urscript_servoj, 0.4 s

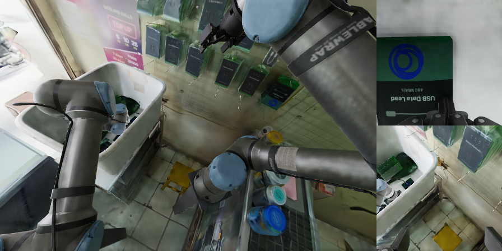R joints -72 -54 -110 -79 84 15, 370 -353 435, 48 3 -88, 2 -100 -2, 88. L joints -104 -166 -82 -24 89 299, 603 14 -355, -1 0 -100, 73 -68 0, 4. Camera -59 -40 663, 49 -36 -80, -37 -91 19
servoj([-1.2511, -0.9402, -1.9221, -1.3852, 1.4682, 0.2691]) # right
rq_move(0) # right
servoj([-1.8144, -2.8978, -1.4239, -0.4221, 1.5522, 5.2170]) # left
rq_move(243) # left

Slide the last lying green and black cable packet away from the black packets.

servoj([-1.8260, -2.9119, -1.3786, -0.4533, 1.5525, 5.2246]) # left
rq_move(206) # left
